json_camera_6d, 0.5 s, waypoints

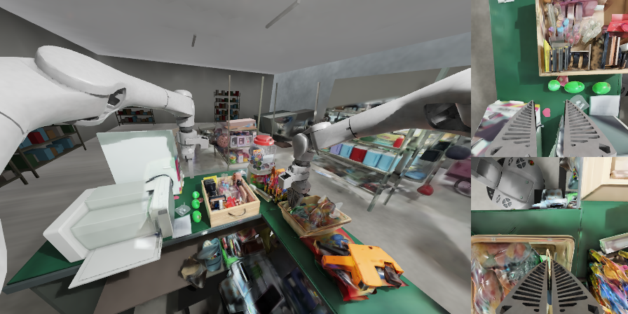R 279 241 649, 4 90 44, -37 -40 84, 4. L -240 83 718, -9 85 53, 33 52 -79, 57. Base. Camera 566, 4 -91 -41
{"right": {"position": [0.279, 0.241, 0.649], "rotation": [-0.928, 0.195, -0.318, -0.372, -0.400, 0.838], "gripper": 0.004}, "left": {"position": [-0.240, 0.083, 0.718], "rotation": [0.941, -0.104, 0.322, 0.327, 0.524, -0.786], "gripper": 0.057}, "base": [0.000, 0.000, 0.000]}

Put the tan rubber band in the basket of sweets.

{"right": {"position": [0.279, 0.249, 0.653], "rotation": [-0.927, 0.197, -0.318, -0.372, -0.398, 0.838], "gripper": 0.000}, "left": {"position": [-0.240, 0.083, 0.718], "rotation": [0.941, -0.102, 0.321, 0.325, 0.526, -0.786], "gripper": 0.058}, "base": [0.000, 0.000, 0.000]}
